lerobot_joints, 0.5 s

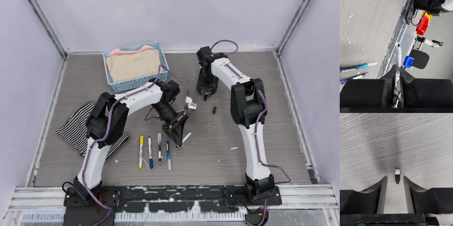R joints 17 137 114 -54 8 31, 469 -163 28, 26 -6 -96, -24 -97 -1, 39. L joints -40 126 96 -70 60 11, 181 -33 114, -62 -61 -50, -34 -37 86, 8. Camera -159 -9 949, 49 1 -87, 0 -100 -2
{"right_j1.pos": 17.2, "right_j2.pos": 136.8, "right_j3.pos": 114.4, "right_j4.pos": -54.5, "right_j5.pos": 8.4, "right_j6.pos": 30.5, "right_grip.pos": 44, "left_j1.pos": -39.8, "left_j2.pos": 126.3, "left_j3.pos": 95.8, "left_j4.pos": -69.7, "left_j5.pos": 59.9, "left_j6.pos": 10.7, "left_grip.pos": 9}

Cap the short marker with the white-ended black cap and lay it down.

{"right_j1.pos": 17.1, "right_j2.pos": 137.6, "right_j3.pos": 111.5, "right_j4.pos": -51.4, "right_j5.pos": 8.3, "right_j6.pos": 30.2, "right_grip.pos": 45, "left_j1.pos": -39.8, "left_j2.pos": 126.3, "left_j3.pos": 95.8, "left_j4.pos": -69.5, "left_j5.pos": 59.9, "left_j6.pos": 10.7, "left_grip.pos": 0}
